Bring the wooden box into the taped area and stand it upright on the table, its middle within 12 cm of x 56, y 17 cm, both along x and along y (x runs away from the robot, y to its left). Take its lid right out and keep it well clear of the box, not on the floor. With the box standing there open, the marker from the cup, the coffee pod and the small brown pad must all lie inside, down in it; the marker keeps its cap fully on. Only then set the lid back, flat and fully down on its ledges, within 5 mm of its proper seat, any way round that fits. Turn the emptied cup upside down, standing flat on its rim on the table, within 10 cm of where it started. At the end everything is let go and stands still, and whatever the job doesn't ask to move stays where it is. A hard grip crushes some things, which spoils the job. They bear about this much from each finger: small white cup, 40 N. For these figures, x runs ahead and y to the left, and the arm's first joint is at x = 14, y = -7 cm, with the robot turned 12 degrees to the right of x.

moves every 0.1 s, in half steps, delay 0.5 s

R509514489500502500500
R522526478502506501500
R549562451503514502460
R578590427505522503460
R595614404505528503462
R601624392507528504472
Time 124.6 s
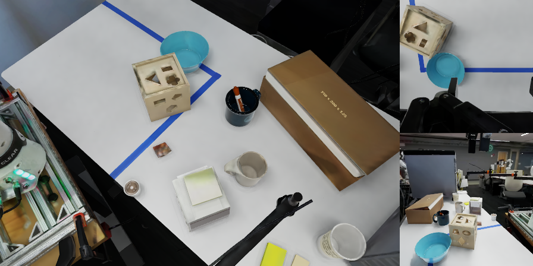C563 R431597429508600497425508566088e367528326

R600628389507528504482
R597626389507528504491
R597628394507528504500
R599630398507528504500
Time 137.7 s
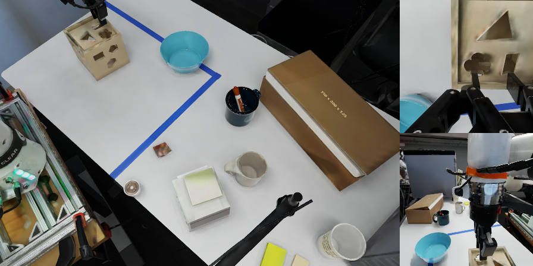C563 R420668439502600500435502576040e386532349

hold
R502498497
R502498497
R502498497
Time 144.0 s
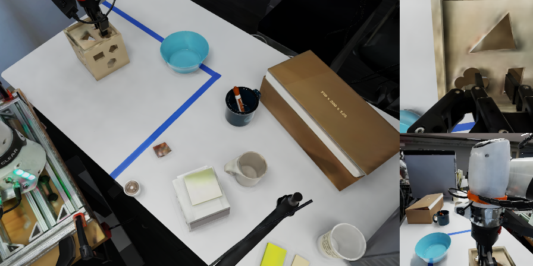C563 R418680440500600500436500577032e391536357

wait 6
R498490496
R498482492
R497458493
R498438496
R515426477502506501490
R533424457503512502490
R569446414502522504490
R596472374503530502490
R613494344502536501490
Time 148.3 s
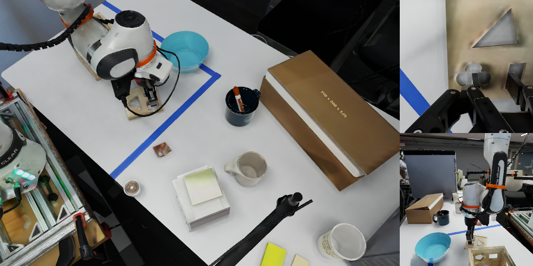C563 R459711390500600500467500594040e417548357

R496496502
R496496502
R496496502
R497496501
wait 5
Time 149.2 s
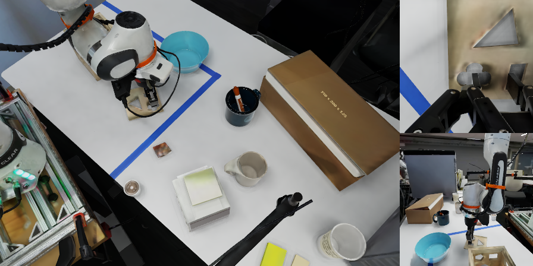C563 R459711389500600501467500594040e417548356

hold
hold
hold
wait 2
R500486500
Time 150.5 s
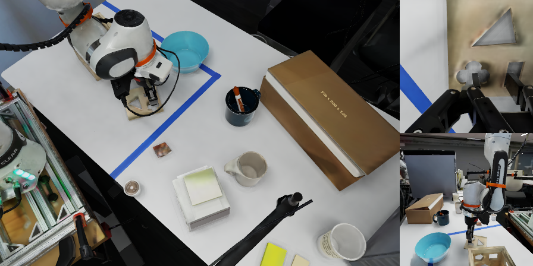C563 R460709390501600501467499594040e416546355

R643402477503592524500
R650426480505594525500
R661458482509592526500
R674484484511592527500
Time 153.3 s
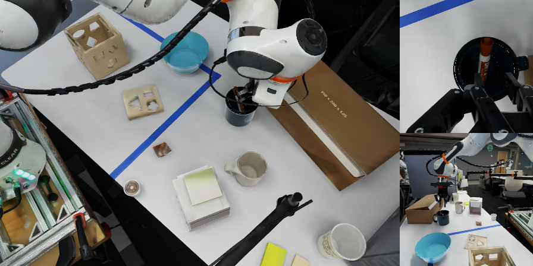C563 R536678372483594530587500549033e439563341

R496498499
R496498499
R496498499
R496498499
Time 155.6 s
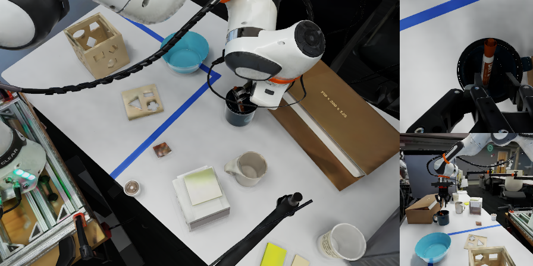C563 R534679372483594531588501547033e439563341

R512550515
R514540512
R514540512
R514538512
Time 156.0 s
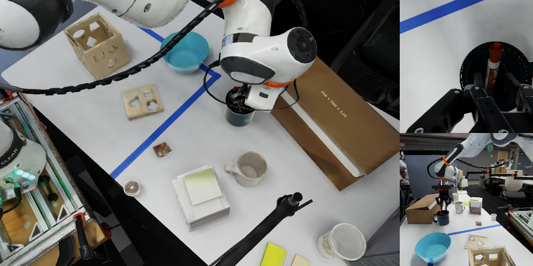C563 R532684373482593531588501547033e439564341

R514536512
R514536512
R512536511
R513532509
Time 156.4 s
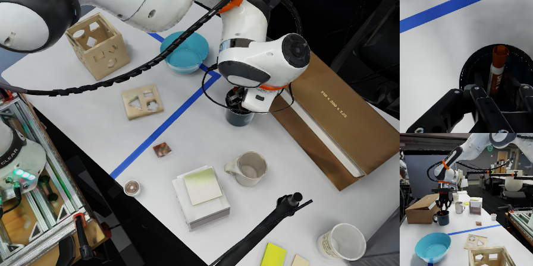C563 R531689375482593531589502546033e440566342

R513530509
R513530509
R514526507
R514524507
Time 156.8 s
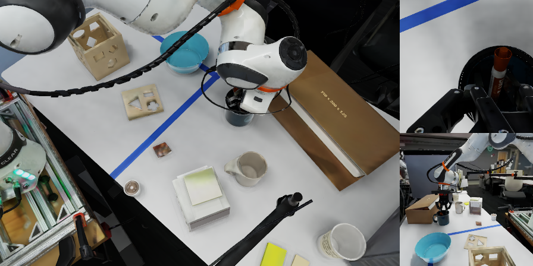C563 R530692376482593531589502546033e441567343

R514520504
R514518504
R514518504
R513516506
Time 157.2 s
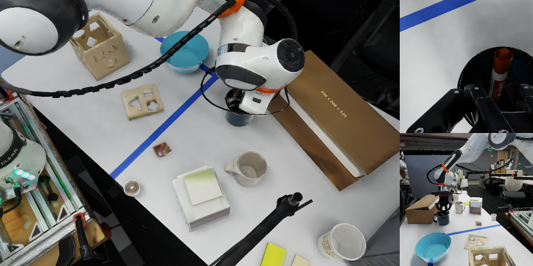C563 R530694376482593531589502546033e441568343

R511512505499500497467
R511506502499500497467
R510500499501500498469
R508496498500500500479
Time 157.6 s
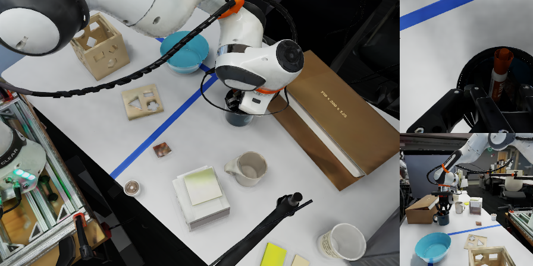C563 R530695377483594531589501546033e442568343

R506496499500500500483
R502498497500500500483
R501498496500500500483
R498500496
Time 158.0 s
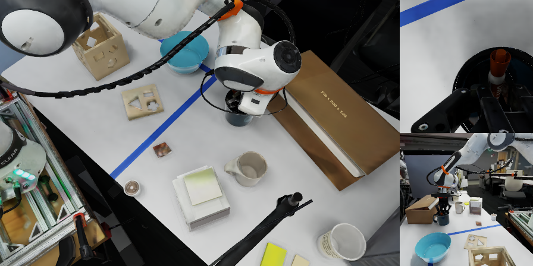C563 R531697377484594530589500546019e442570344

R498500496
R498500496
R498500496
R498500496
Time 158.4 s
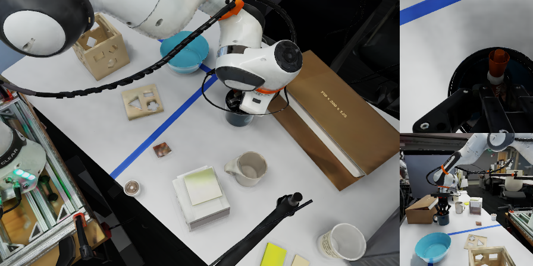C563 R532697377485594530589500545017e442570344

R498500496
R498500496
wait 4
R496480502
R495460504
R493414507
R491370511
R482338512499496502490
R473324516496496502490
R432342527492470502490
R395366538488444497490
R351416555488420492490
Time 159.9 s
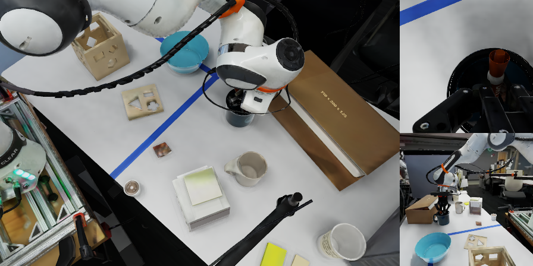C563 R533693378485594531589499545017e441568344

R322454569492408487490
R303482573496400485490
R297494571499398483490
R300496566502396479490
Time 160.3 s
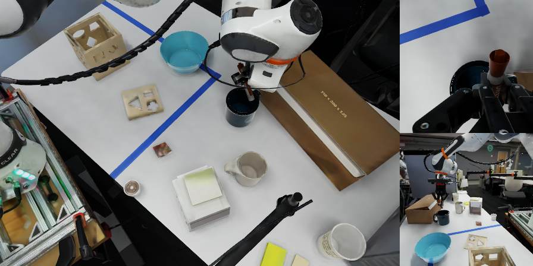C563 R532669381484594531585497553017e434558343

R303492561504396476490
R306490561502396475490
R307490559503396473490
R310490559503396473490
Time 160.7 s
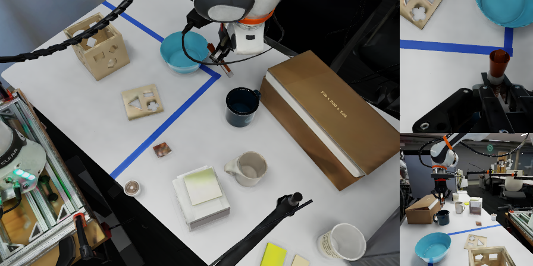C563 R510662392476595520554495584017e422547345

R313490558505396474490
R318490557505396474490
R323490557506396473490
R327492558506396473490
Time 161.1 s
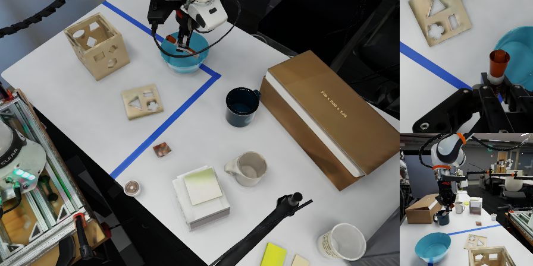C563 R483662405476596511504490599017e409539346

R329492559506396473490
R340492557508400474490
R351492555508404474490
R378492546507418478490
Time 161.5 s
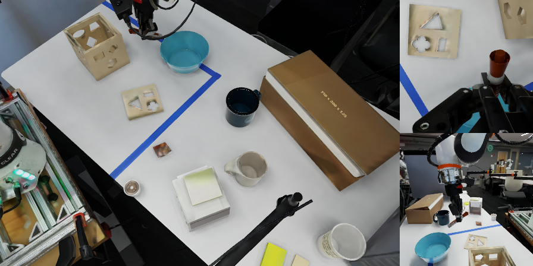C563 R455662418480598503453488588017e396533345

R401492537506430480490
R435492526506450484490
R460492517504464486490
R483492508505478489490
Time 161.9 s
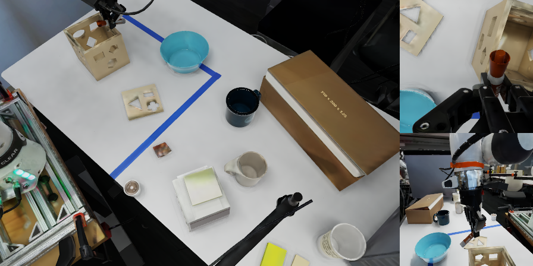C563 R428662429489599499416491553017e386531344

R494492501504486491490
R500492500504490491490
R501492498504492491490
R501492498504494491490
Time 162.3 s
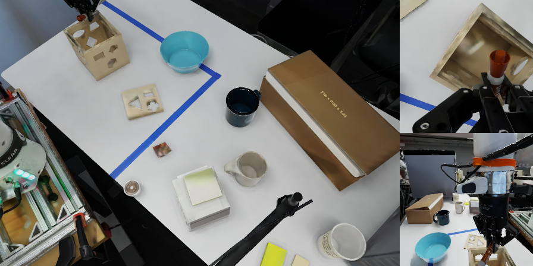C563 R412662435495600498403495523017e381530344

R501492498504494491490
R498492499503496492490
R497494498
R498496499
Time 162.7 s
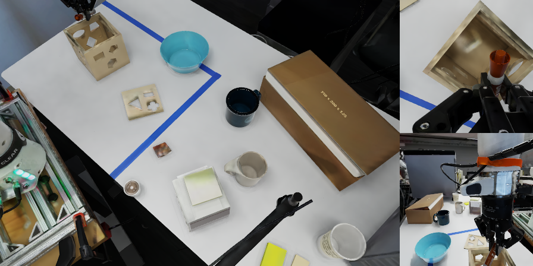C563 R410662436496600499402496518017e380530344

hold
hold
hold
hold
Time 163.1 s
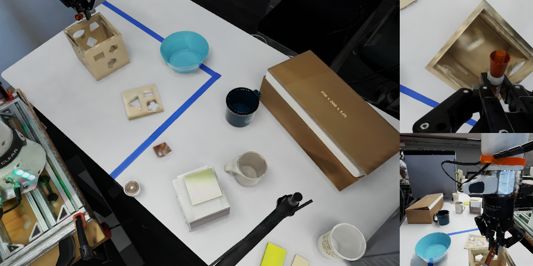C563 R411662436499600500401499515017e379530343

hold
hold
hold
hold
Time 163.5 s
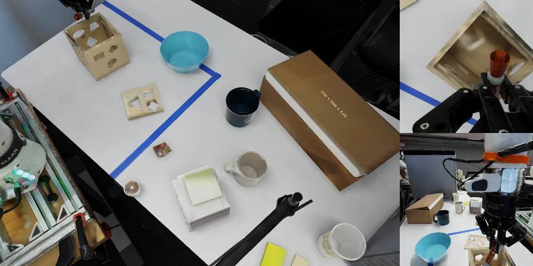C563 R410661435500600500401500514017e378529342

hold
hold
hold
hold
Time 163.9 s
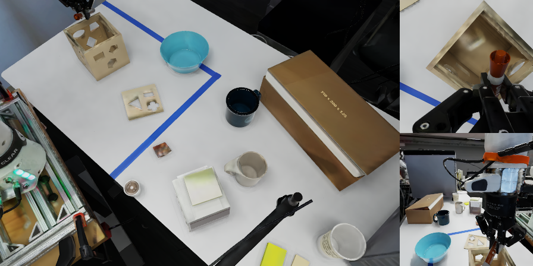C563 R410661435500600500401500515017e378529342

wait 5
R501528503
R501560503
R500578500
R499596497
R499602494
R503588492
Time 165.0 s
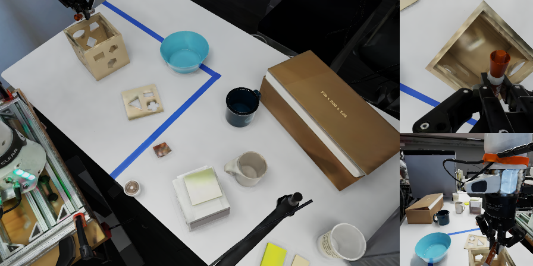C563 R410661436500600500401500515017e379530343

R503588492
R504586491
R503582492
R502580494
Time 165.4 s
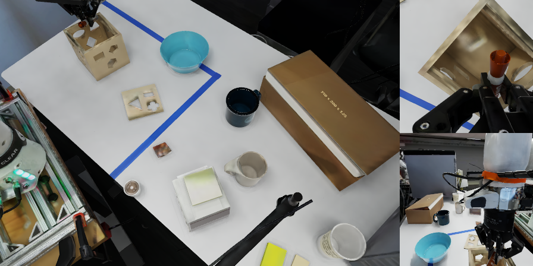C563 R410671437501600500401500515017e384532349

R501570496
R501558498
R502540501
R503532502
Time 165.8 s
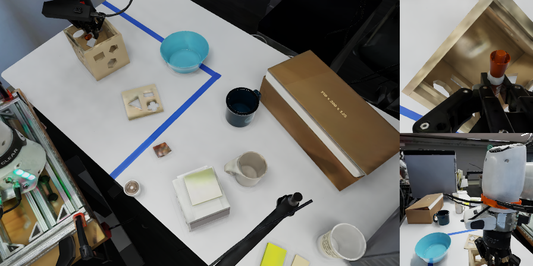C563 R410684437500600500401500515017e391536357

R506526502
R506522502
R506520499
R506520499
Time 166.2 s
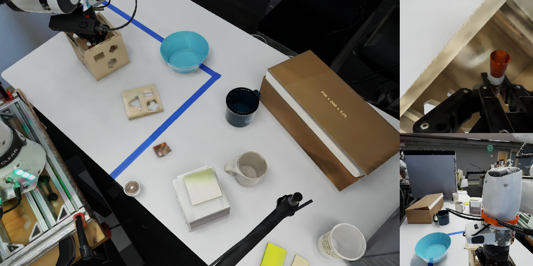C563 R410694436499600500401499515017e397541363

R506520499
R506520499
R506520499
R506516499
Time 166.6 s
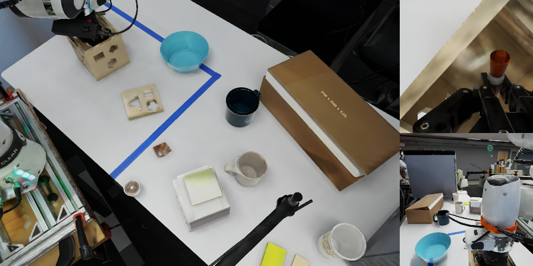C563 R410698436499600500401499515017e399543366

R506510499
R506504499
R506500499499502497514
R506500499499502497509
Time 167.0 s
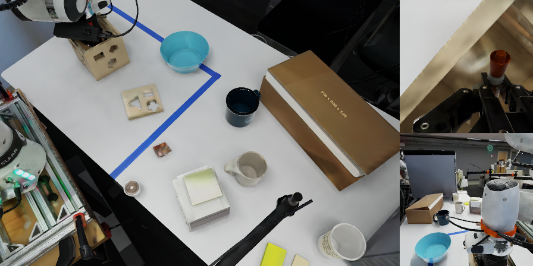C563 R410701436499600500401499515017e399544368

R504500498499500497509
hold
hold
hold
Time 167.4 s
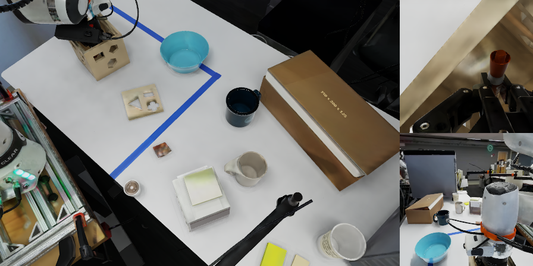C563 R410703436499600500401499515017e400546369

hold
hold
hold
hold
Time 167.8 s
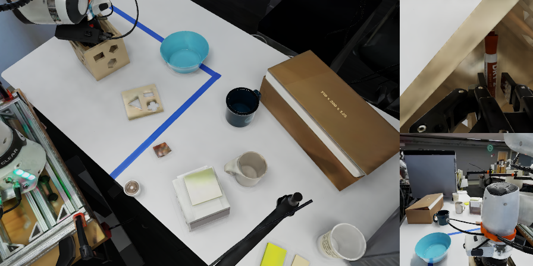C563 R410703436500600500401500515026e399546369

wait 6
R501484498
R501470498
R499452497
R499440494
R496414488
R493392486
R493368481
R493352478495498504500
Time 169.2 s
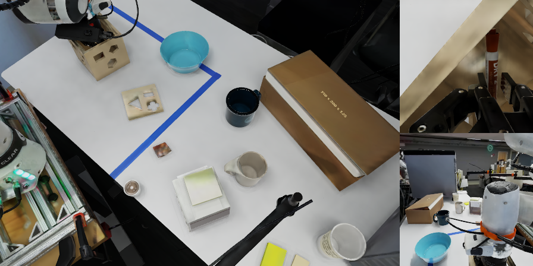C563 R411702437501600501401501515026e399545368

R495352468495500504500
R497358457496502502500
R507394418498516503500
R516426381498530503500
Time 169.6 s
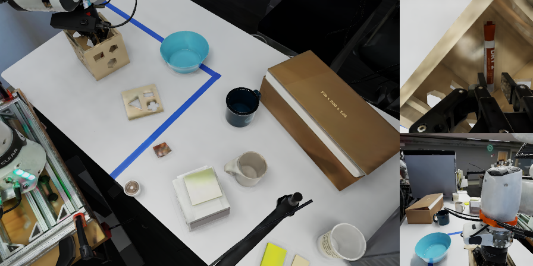C563 R412691439501600502401501517026e395540362

R530462340497544505500
R540484313498554503500
R546494300498560503536
R546496297499564502536
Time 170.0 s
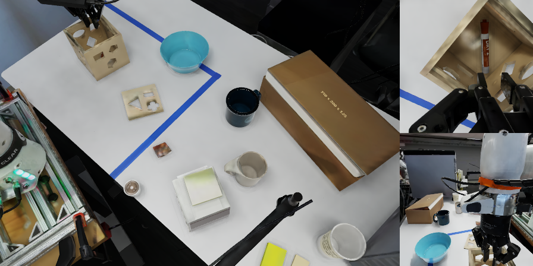C563 R413670438501600501402501519026e384532349

R543496301502566501533
R540496306502568501524
R541494309497568505515
R540494310494568508506
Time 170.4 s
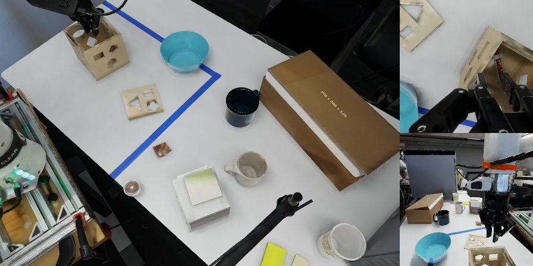C563 R419664418501600500408501540027e373528335

R540494313491568513500
R543496312491568518500
R545498314493568514500
R548502316496566514500
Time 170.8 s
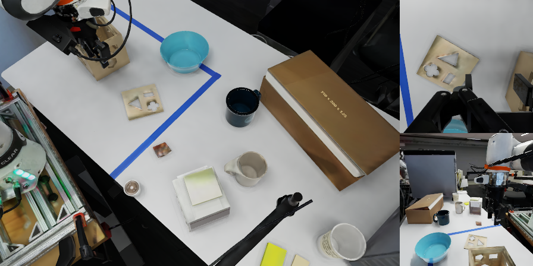C563 R428665390501600499426501568059e363528323

R545516324498564506500
R541530330501562503500
R538562345501558498500
R539590358502554494500
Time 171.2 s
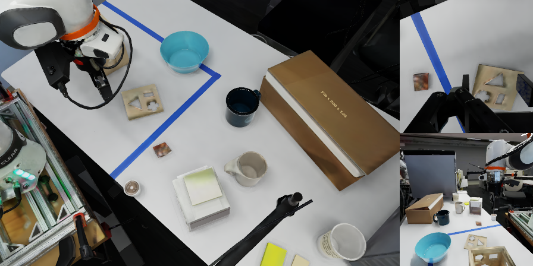C563 R435665362494600497454500589062e354530319

R535614375499546490500
R531630388498540489500
R523624407496532495500
R519614421497526501500
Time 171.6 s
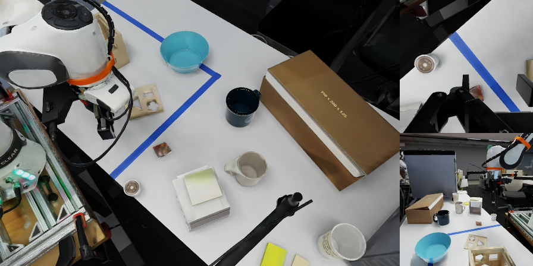C563 R443667336492600499486500599062e356530321

R515588441498520503500
R518564454499514504500
R517540468499506504500
R513524477
